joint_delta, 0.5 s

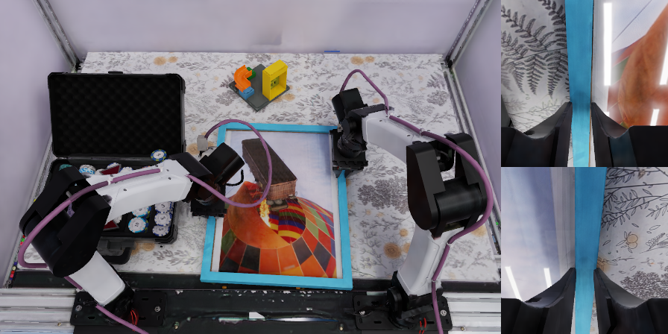R joints 15 106 69 -39 3 16, 337 -207 30, 26 1 -97, 0 -100 -1, 20. L joints -44 92 53 -38 -13 -40, 221 114 31, 33 0 -94, -4 -100 -1, 19. Camera -186 -5 929, 51 3 -86, 2 -100 -2

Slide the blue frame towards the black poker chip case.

R499499501493517490524 L507498499494487507524
